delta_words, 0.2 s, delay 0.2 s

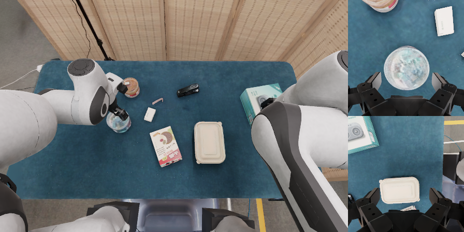R 273 540 167, 0 100 0, -7 0 -100, 85. L -243 737 307, -1 100 1, 86 1 -52, 85. Camera 855, 1 93 37, 100 -1 0

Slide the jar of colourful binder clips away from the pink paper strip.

L right 23 down 26 away 41 tipnear 1
